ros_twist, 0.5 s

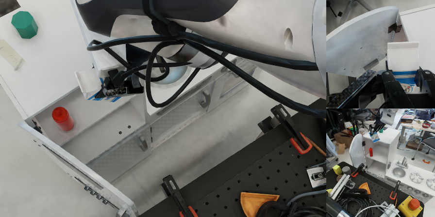R 531 177 80, 9 56 -82, 99 -16 0, 33. Camera 228 231 760, 29 -17 -94, -51 -86 0

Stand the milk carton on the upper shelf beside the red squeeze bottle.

twist: {linear: {x: -0.022, y: -0.018, z: -0.127}, angular: {x: 0.58, y: -0.20, z: -0.61}}
gripper: {position: 0.000}
